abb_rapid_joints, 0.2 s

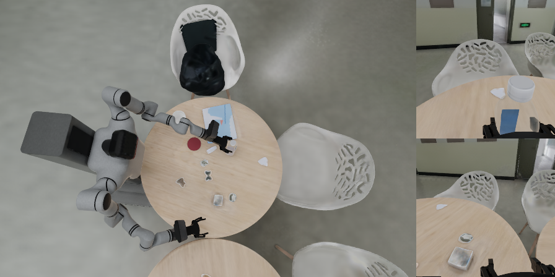R joints 1 123 -55 -96 -128 -67 125, 431 -317 143, 79 23 -57, 28 -96 1, 66. L joints -22 -126 92 78 177 34 -194, 552 149 133, 84 -15 -52, -18 -98 -1, 60. Camera 445 -219 1503, -2 28 -96, 100 8 0
T_ROB_R: MoveAbsJ [1.1,123.0,-54.8,-96.5,-128.0,-67.0,125.2], vmax, fine, tool0;
T_ROB_R: g_MoveTo 65.6;
T_ROB_L: MoveAbsJ [-21.9,-126.2,92.3,78.3,177.2,34.2,-194.2], vmax, fine, tool0;
T_ROB_L: g_MoveTo 60.2;

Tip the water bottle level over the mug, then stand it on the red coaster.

T_ROB_L: MoveAbsJ [-21.6,-124.5,93.2,80.6,174.5,36.6,-193.4], vmax, fine, tool0;
T_ROB_L: g_MoveTo 19.7;
